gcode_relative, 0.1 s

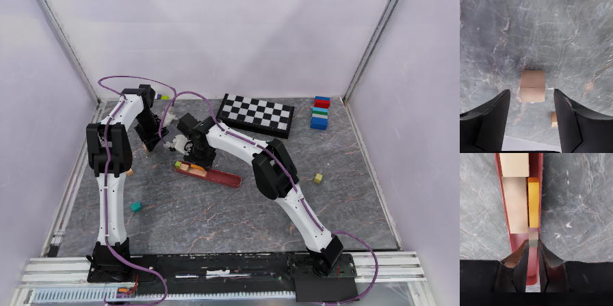R 348 58 43, 14 20 -97, 95 -31 7, 11. L 466 292 34, 5 -7 -100, -82 -57 0, 53. Camera -189 -17 906, 57 -1 -82, -2 -100 0

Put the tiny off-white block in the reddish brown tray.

T1 G91 G1 X0.4 Y0.3 Z-0.1 A0.1 B-0.1 C0.0 S4.4
T2 G91 G1 X0.0 Y0.0 Z0.0 A0.0 B0.0 C0.0 S51.9
